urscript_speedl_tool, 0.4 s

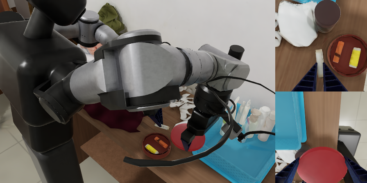R 182 625 519, -1 100 0, -68 -1 -74, 95. L 92 738 696, 39 88 -28, -47 -7 -88, 14. Camera 790, 0 64 77, 100 0 0

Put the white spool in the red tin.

speedl(in_tool([0.000, 0.000, 0.000, 0.00, 0.00, 0.00]), a=5) # right
rq_move(58) # right
speedl(in_tool([0.013, 0.132, 0.007, -0.29, 0.16, 0.69]), a=5) # left
rq_move(255) # left
